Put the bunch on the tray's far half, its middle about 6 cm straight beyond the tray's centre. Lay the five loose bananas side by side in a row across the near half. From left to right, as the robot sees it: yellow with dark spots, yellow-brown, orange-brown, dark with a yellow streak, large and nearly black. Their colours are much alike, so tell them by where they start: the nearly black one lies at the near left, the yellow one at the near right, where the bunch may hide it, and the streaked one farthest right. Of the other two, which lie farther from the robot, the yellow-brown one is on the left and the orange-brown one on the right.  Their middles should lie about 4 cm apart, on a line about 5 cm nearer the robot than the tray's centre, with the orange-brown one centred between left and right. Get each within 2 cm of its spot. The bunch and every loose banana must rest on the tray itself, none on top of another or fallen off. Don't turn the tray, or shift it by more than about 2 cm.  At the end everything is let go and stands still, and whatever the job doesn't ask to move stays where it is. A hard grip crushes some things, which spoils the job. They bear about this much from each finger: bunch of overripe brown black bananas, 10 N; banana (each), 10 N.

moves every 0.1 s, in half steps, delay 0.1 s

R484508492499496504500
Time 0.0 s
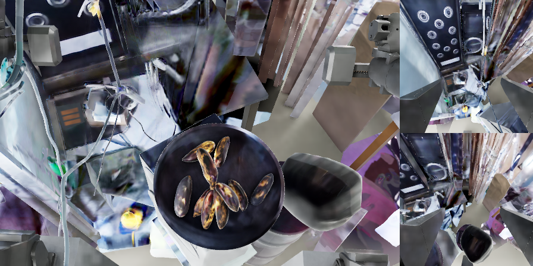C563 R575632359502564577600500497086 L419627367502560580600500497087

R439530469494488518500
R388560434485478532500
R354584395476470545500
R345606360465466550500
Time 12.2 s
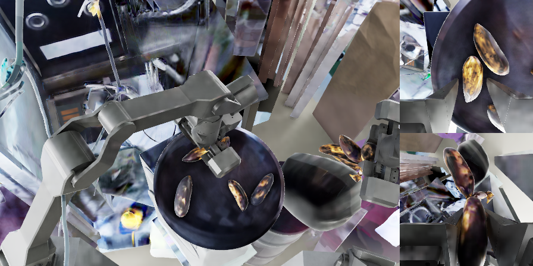C563 R581668325487595529473525407026 L500697341494600503558506419042

L498512500500500500492
L500506498500500500487
L500502500500500500490
L498500500
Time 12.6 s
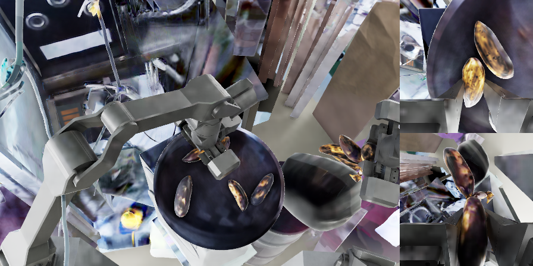C563 R581668325487595529473525407026 L500699341494600503558506419023

L498494500
L500476498500492500500
L499458496502486500500
L501450479503474497500
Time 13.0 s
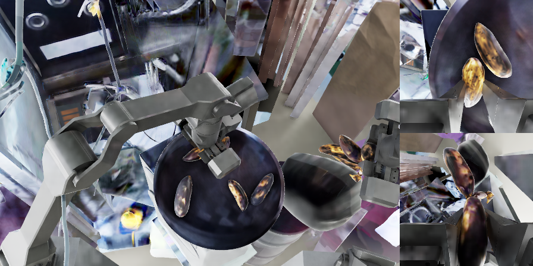C563 R581668325487595529473525407026 L500697341494600503560506420022

L500454459501468498500
L502458448501464498500
L503460444502466500500
L503462444502466500500
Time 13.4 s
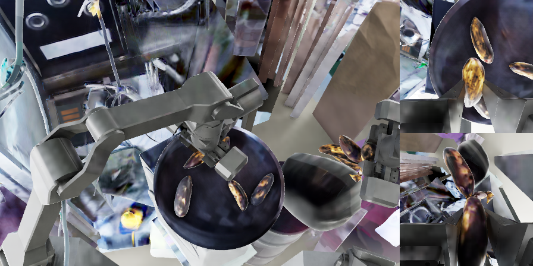C563 R581668325487595529473525407026 L500688333494600503576506435022

L501464442502464500500
L501464444501464498500
L501464444501464498500
L501464446502466500500
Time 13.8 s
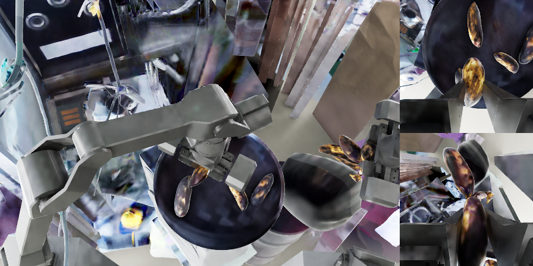C563 R581668325487595529473525407026 L501680322494600504590507456022

L501466446502468500500
L500480467500482500500
L498492490
hold
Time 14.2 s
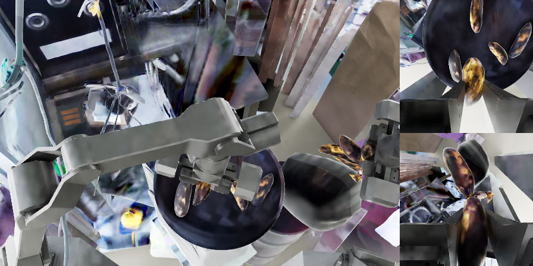C563 R581668325487595529473525407026 L502675313494600503596506472022

hold
hold
hold
L500512498500496500500
L500522498500492500500
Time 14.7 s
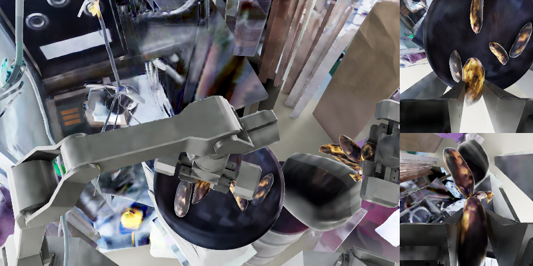C563 R581668325488595529473525407026 L501675313494600503596506472022

L500528498500490500500
L499528496502490500500
L497528497500492500500
L500526498500492498500
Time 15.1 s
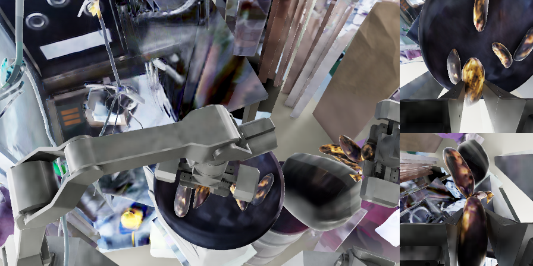C563 R581668325488595529473525407026 L501680313494600503597506478022

L500526498500492500500
L499528496502494500500
L499526496500492500500
L497528497500492500500
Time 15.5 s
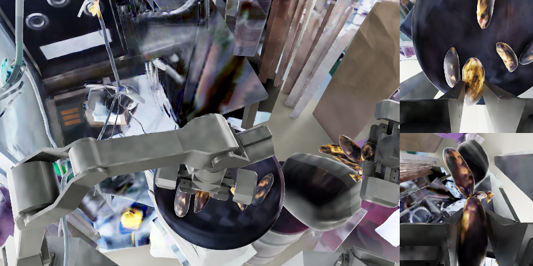C563 R581668325487595529473525407026 L501686312495600503598506483022

L498526499500488500500
L498528499502486500500
L498528500502490500500
L500528500500494500500
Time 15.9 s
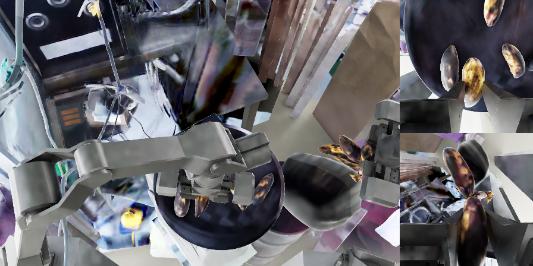C563 R581668325487595529473525407026 L501691312495600504599506491022

L498528499
L498528500
L500528500
L500526500
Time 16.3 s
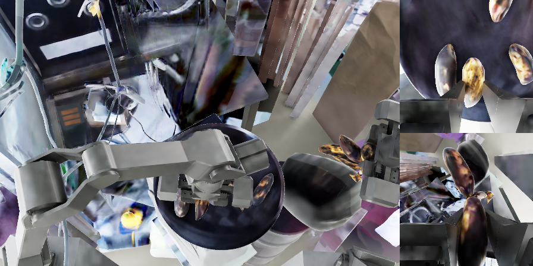C563 R581668325487595529473525407026 L501697311494600504600506492022

L500522500
L500516500
L500506500500500500513
L498500500500500500513
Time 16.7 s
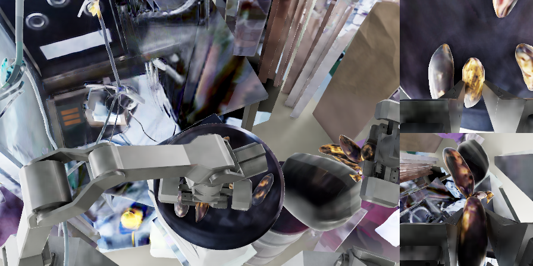C563 R581668325487595529473525407026 L501700312495600504600506492026

L500496500500500500506
L498494500
L504468507502504500500
L508442515504506499500
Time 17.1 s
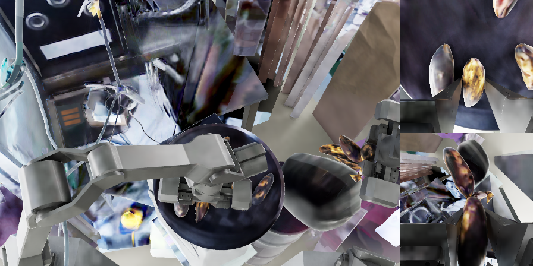C563 R581668325487595529473525407026 L501699312495600504600505492034

L522430548508510498506
L526436576510512500506
L532436591512514497505
L532440589510514498500
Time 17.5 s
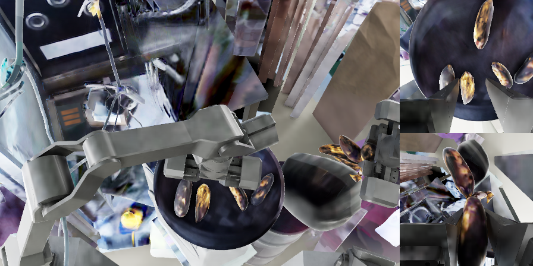C563 R581668325487595529473525407026 L505686323496599510599505486040

L529448577508512500500
L523456569508510500500
L513476536504506501500
L504494509
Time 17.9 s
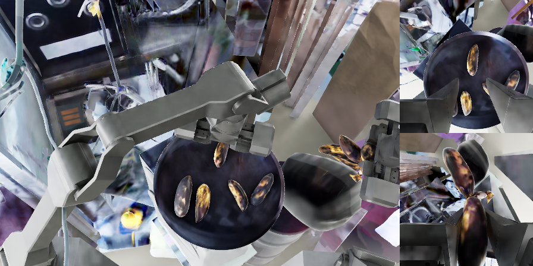C563 R581668325487595529473525407026 L511676337498599515597506478042

hold
hold
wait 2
L501510504502500500500
L499520506
